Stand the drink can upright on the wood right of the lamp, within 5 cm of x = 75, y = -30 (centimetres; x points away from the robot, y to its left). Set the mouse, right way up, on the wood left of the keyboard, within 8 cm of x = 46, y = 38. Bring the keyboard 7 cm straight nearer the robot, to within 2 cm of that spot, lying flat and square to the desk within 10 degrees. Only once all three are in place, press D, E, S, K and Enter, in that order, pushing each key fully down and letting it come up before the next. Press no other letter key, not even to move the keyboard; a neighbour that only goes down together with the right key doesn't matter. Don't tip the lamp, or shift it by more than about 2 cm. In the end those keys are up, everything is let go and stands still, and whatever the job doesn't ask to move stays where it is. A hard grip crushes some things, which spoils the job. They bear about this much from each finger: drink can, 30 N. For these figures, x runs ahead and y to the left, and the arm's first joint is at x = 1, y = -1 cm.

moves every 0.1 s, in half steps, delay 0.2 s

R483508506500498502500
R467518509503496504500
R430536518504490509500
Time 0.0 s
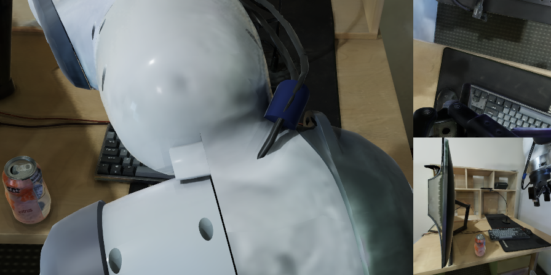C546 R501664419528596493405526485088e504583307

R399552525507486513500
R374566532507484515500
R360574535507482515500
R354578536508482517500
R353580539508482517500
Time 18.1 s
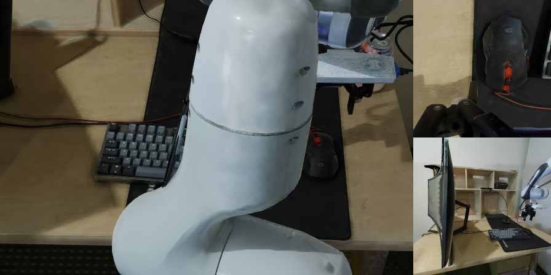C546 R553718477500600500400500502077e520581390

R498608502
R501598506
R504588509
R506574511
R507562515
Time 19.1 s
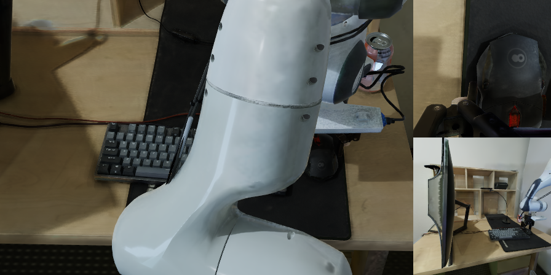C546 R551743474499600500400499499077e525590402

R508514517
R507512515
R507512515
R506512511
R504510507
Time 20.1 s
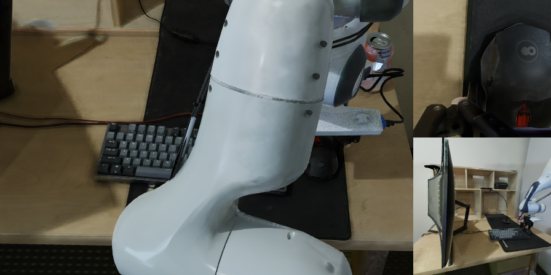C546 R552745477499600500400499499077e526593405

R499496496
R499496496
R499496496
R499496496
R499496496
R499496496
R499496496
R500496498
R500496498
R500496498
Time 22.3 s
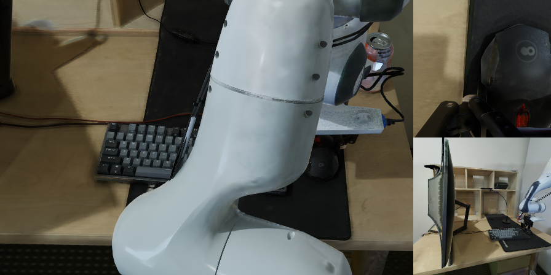C546 R552745476499600499400499499062e526593405

hold
hold
hold
hold
R501478504
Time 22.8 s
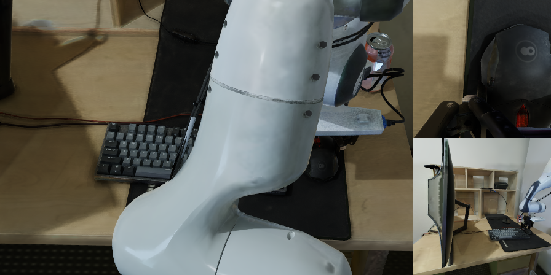C546 R552745476500600500400500499062e526592404

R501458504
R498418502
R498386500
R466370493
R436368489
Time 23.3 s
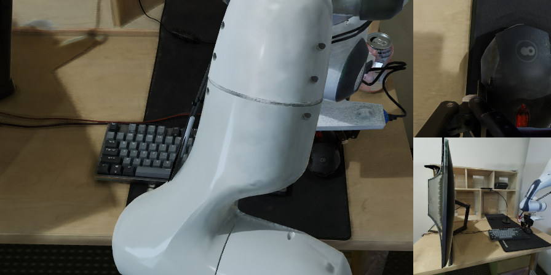C546 R553738478500600501400500499062e524589400

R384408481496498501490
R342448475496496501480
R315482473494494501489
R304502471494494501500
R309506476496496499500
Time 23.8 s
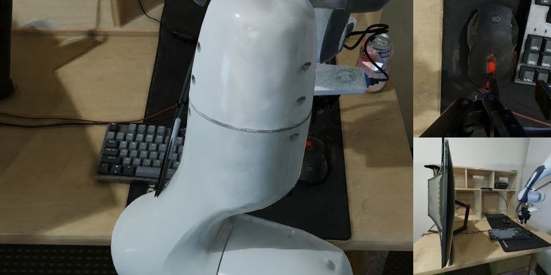C546 R534722477500600502400500496040e516580389

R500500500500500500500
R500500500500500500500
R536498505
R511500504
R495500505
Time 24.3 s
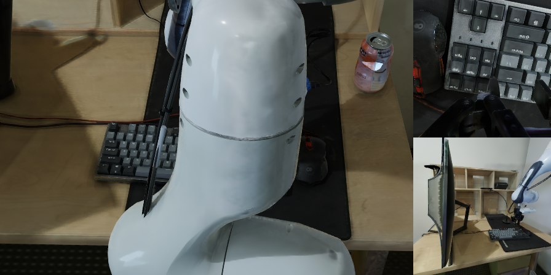C546 R519723474500600500400500496040e511578387

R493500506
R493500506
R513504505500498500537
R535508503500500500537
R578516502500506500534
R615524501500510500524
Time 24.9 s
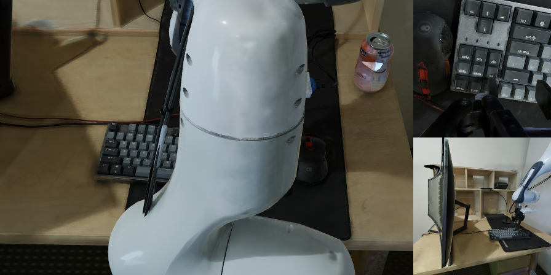C546 R520723474500600500400500495052e512579387

R643532499498514502515
R655538501498516502506
R628552508498514502500
R597564515500510502500
R553572520501506504500
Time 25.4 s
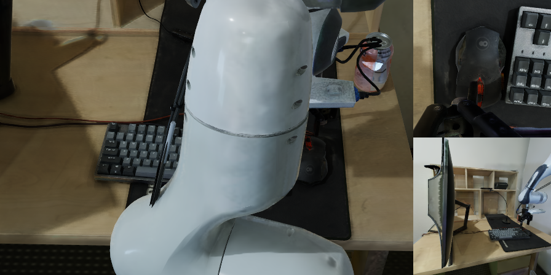C546 R544725470501600500400501504077e517580389

R523576522
R510564520
R506552521
R506542521
R506536521
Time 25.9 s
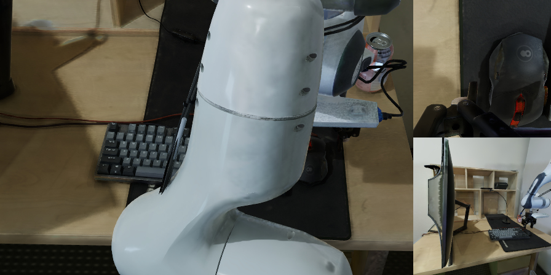C546 R549736470501600500400501506077e522585396

R506534519
R506536517
R513532516
R522526516
R530520516
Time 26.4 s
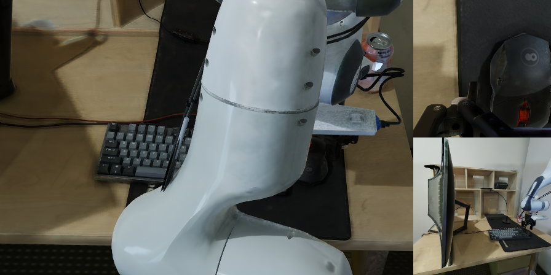C546 R550740471501600500400501506077e523587399

R536516515
R539514512
R541514510
R541514510
R540516508
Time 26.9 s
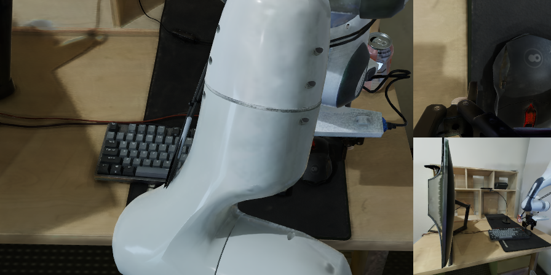C546 R554740471501600501400501506077e525588399

R540514508
R540512506
R530490506
R520468506
R495438507
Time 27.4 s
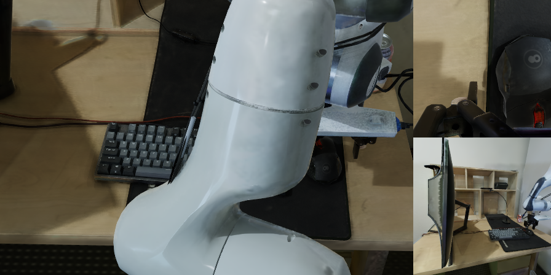C546 R559739471501600502400501506077e526588398

R473410508
R462408506
R454416503
R460446496
R471472490496504503500
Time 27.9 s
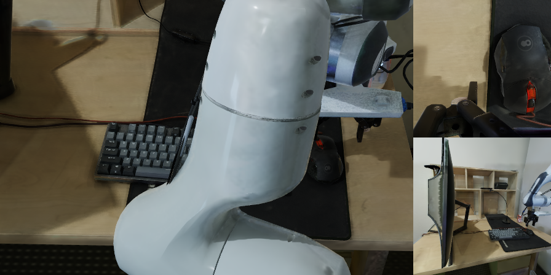C546 R557727474501600502400501504077e524584394

R481492488495506503500
R487500488495506503500
R490502492495506503500
R491500494496506503500
R493498497496504503500
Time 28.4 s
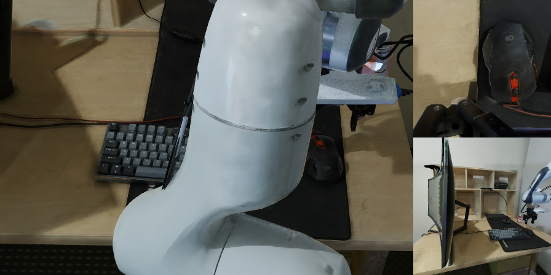C546 R555724473501600501400501504077e521581390

R496498499
R498496502
R501496504
R503498505
R503498505
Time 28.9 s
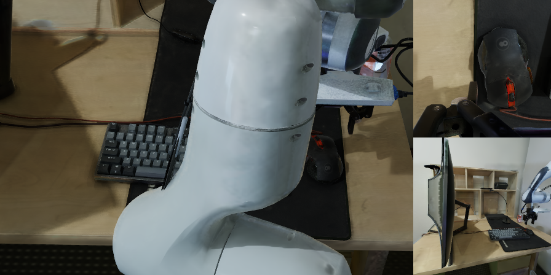C546 R553724472500600499400500506077e521581390

R503500504
R503500504
hold
hold
hold
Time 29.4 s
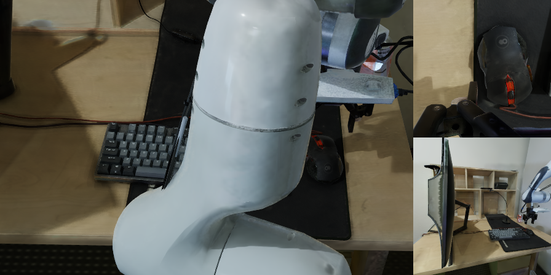C546 R554723473500600499400500506077e521581390

hold
R500504500
hold
hold
hold
R502504500
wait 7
R499504506502494500500
R498508509502488500500
R497516513502474500500
R496524519502464500500
R494546522502464500500
